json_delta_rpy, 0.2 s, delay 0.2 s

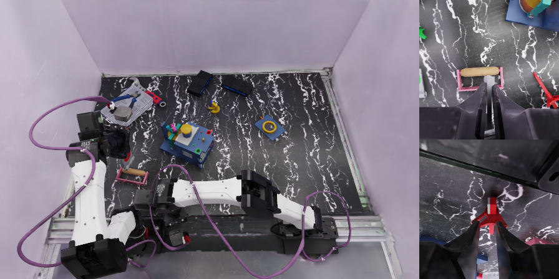R 80 171 50, 4 0 -100, -32 95 -1, 19. L 229 316 206, 62 -17 -76, -26 -97 0, 5. Camera -178 29 962, 50 1 -87, -1 -100 -1

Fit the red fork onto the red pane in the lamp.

{"right": {"position": {"x": 0.2, "y": 0.2, "z": -4.0}, "rotation": {"roll": 0.1, "pitch": 0.0, "yaw": -0.1}}, "left": {"grip": 0.00}}
